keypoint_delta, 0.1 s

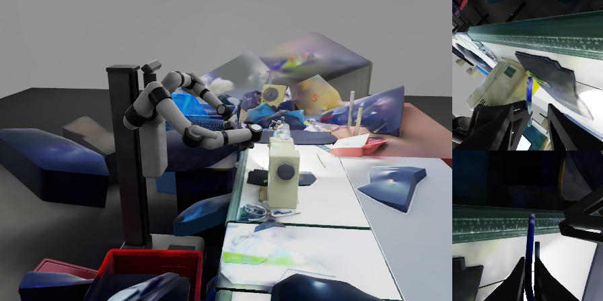R 86 674 1876, -17 80 57, -4 -58 81, 9. L 49 674 1929, 23 56 -80, 58 58 57, 32. Camera 788, 0 34 94, 100 0 0

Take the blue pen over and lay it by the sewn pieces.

R500500500500495508500505492 L511508480494508502488503498
